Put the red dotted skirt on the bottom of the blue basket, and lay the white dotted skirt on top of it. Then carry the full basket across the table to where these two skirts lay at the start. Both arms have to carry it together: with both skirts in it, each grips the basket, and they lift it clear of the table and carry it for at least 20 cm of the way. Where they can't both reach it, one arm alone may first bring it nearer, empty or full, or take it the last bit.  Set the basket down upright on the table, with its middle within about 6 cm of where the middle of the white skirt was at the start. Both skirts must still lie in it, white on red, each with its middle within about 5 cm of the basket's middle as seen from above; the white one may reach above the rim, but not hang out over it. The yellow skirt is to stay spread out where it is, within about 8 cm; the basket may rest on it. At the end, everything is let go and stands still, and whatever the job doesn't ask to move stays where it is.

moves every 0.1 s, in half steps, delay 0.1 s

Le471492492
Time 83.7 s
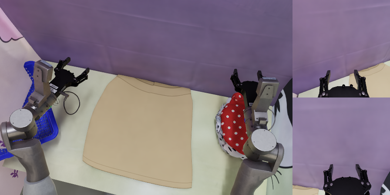C569 R582694352507523597600499493070e564725223 L442697360547526584587504450071e419726237

Le445482485
L499506498e431476481
L499506498e431472481
L499508498e432468483
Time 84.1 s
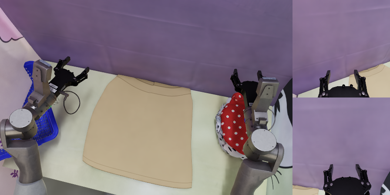C569 R582694352507523597600499493070e564725223 L442696360547525584587503450071e408722235

L499508498e434464485
L499508498e427456487
L498506501e423450489
L500506500e421442490
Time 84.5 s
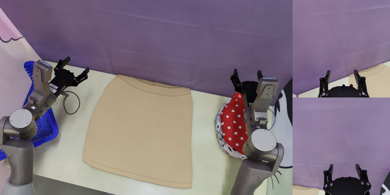C569 R582694352507523597600499493070e564725223 L442696360547525584586505450071e398716232

L500506500e422436491
L500506500e422432493
L500504500e426428498
L500504500e429424499
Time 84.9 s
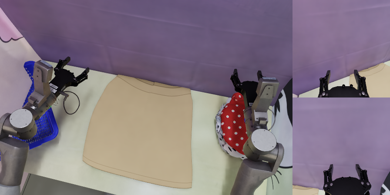C569 R582694352507523597600499493070e564725223 L442697360547526584586505450071e386706231

L500504500e432420502
Le438418506
Le442416510
Le447412512
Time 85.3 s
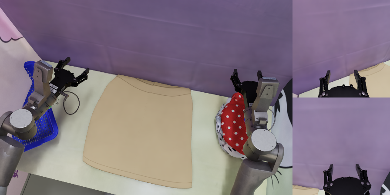C569 R582694352507523597600499493070e564725223 L441697360547526584586505450071e377695231

Le451410517
hold
L503502501
hold
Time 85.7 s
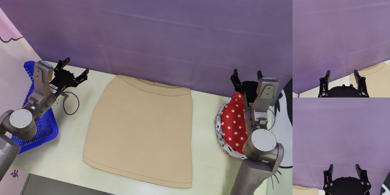C569 R582694352507523597600499493070e564725223 L441697360547527584586505450071e372687232

hold
hold
hold
hold
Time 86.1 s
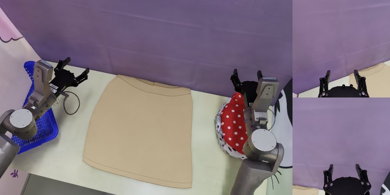C569 R582694352507523597600499493070e564725223 L442697360547526584587505450071e371684233

hold
hold
hold
hold
R501508491491488499469 L479514506497488503483
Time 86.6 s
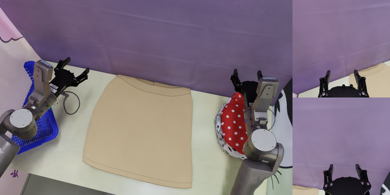C569 R582694352507523597600499493070e566724222 L442697360547526584587504450071e371684233

R499518481481474501469 L457528510492476507483
R512518476478472498479 L450540509488470507488
R515516477479472495495 L446538510488468507500
R513508489488484496500 L470522505493480503500
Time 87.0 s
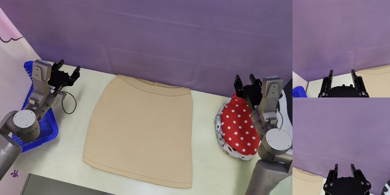C569 R581699347487537592599500514040e577720222 L430704363526535590595507470054e371685234

R515510488488484496500 L471522507493480503500
R501518480481474496500 L453532512490472506500
R510512488485484495500 L469524508493482505500
R508512488487484494500 L469522508493482503500
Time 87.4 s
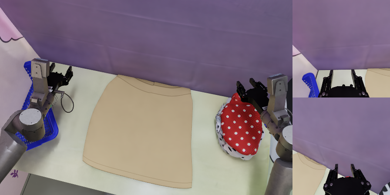C569 R583701345477546586597499526039e590714221 L423709364512540591598508484054e372687237

R499518481481474495500 L450532510488470502500
R508512486486484492500e556456496 L468522510493480503500
R510510488488484492500 L470520511493482503500
R501520480484474491500 L451530512488472502500
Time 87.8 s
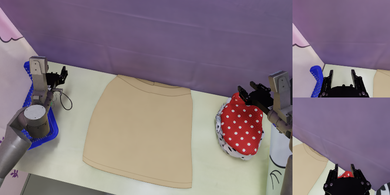C569 R581704341466555576591500541039e600705221 L414715366495546588600510500054e373689242

R508512488488482492500 L468522510492480501500
R508510488488482492500 L470520511494480500500
R502516482483474489500 L453532512487470501500
R511512489488484492500 L468524510491480499500
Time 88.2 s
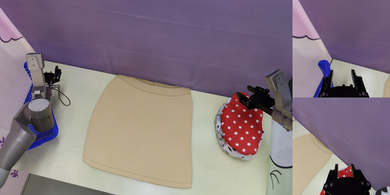C569 R582708337457565563583500556039e607697222 L404721367478553582597512519054e376693247

R509510490490484491500 L471520513493480498500
R501518480484474487500 L453532512489472498500
R506510489489482489500e527448509 L469524510491480499500
R509508490492482490500e525448510 L472518511493482498500
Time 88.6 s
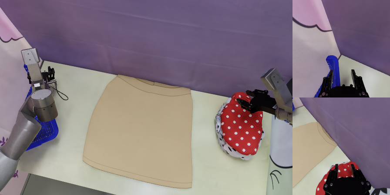C569 R582710335454572552575500566039e612688225 L396726369466558574594513533054e380698253

R509518479486476486500 L464526512490478497500
R509520477484472480500 L476518509495484498500
R505516481487470482500 L496504506
R504516481487468482500e513440527 L505500502
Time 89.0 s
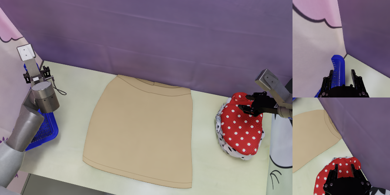C569 R583714330454582535560500580039e615678228 L391729370459561568590514542054e384700257

R504516481488470481500e517418523
R513514482490474478500
R514510486493478481500
R506508489495480487500 Le510512498
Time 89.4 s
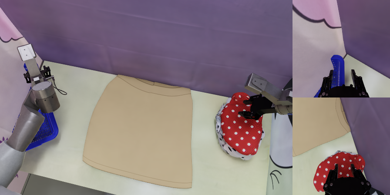C569 R583718326458589521545500589039e617668232 L392729371459561568590514542054e384701257

R503504492497488493500 Le510514498
R503504492497490493500
R503506490496488491500e499468509
R503508490496486489500
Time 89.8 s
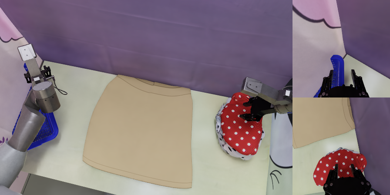C569 R584720324463592514535500594039e617661235 L392729371459561568590513542054e385702257

R503506492498484488500
R502504493497490493500
hold
Le507510497
